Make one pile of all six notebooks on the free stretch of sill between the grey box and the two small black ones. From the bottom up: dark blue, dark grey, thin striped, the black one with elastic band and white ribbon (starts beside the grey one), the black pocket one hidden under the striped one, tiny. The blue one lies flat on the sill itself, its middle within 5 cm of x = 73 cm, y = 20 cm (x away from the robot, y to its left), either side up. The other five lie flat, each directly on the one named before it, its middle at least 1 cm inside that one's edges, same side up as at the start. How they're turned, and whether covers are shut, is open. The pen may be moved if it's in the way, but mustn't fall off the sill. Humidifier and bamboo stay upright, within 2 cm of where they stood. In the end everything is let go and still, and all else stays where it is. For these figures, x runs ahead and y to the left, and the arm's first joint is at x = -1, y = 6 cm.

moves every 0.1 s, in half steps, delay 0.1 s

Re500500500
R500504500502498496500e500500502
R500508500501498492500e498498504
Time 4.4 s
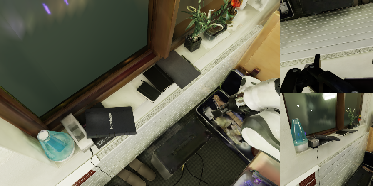C563 R586717338483596523414497449088e648634218

R500514500505496486500e497498508
R500518500506494479500e497498512
R500522502508492475500e495496514
R498524502512492471500e493496517
R496524504513490467500e491496519
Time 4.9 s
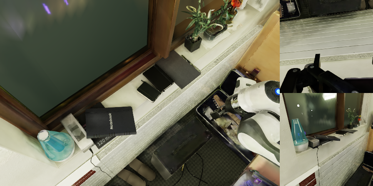C563 R586720339493597525418509444088e648634220

R492524505517488464500e489496519
R489522507521484462500e490496521
R485520511525482462500e488496523
R479516514529480462500e486496523
R469512517531478463500e484496523
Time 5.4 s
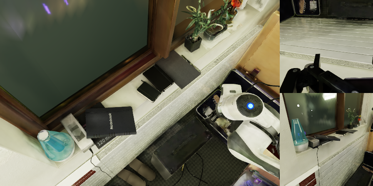C563 R584724340513592538430535438088e646633224

R459508517535474465500e482496524
R449504518537470467500e480496526
R439500517540466469500e478496524
R427498514542464473500e476496524
R416496509542460475500e476496524
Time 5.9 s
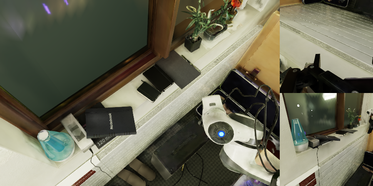C563 R576724343523576561454564439088e642632229

R404494504542456479500e474496522
R395492496543454481500e474498522
R387492487541452485500e472498520
R380494478539450489500e471498518
R377496468537448491500e471498516
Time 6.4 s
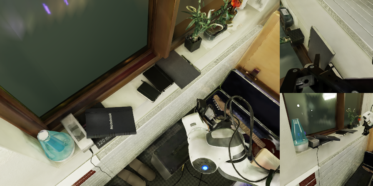C563 R557722343510552585481584450088e638632233

R374498458536446493500e473500514
R375500448532444495500e473500512
R377502440528444496500e475500510
R382504431524446498500e475500508
R390508427522448498500e477500508
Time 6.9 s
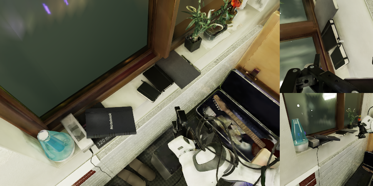C563 R533722334481533592501594466088e632631235

R398510424518450501500e478500506
R406512423516452501500e478500506
R418514426512456501500e480502504
R428514430510462501500e484502503
R441514435508466501500e486500501
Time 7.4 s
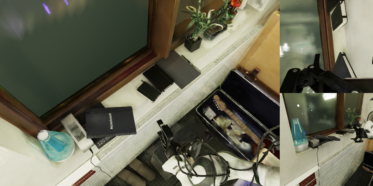C563 R516723321454523586510597479088e628632237

R451510444506472500500e490500501
R464508457504478500500e494500500
R477506470502484502500e498500498
R488504481500490502500e500500498
R495502490498494502500
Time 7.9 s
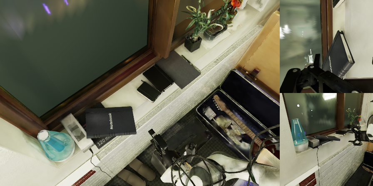C563 R509725313444520580513598485088e626632237

R500502494
R500500494
R500500494
R502500496
hold
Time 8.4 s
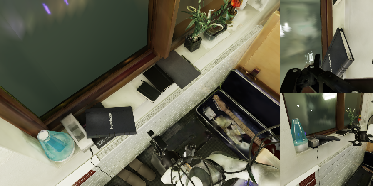C563 R508725312442520579513598484088e626632237

hold
R504498502
R502498500
R502496500
R502496498
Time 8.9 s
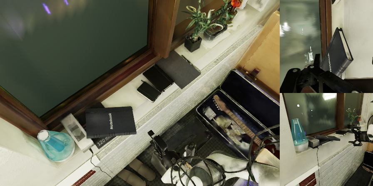C563 R508725313442521579513598484088e626632237

hold
hold
hold
hold
hold
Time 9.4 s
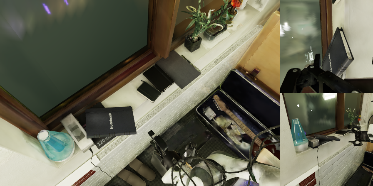C563 R509725312442521579512598484088e626632237

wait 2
R491508511500498506500
R482514520503498510500
R465528539504494522500
R448542556506494530500
R435554569507492538478
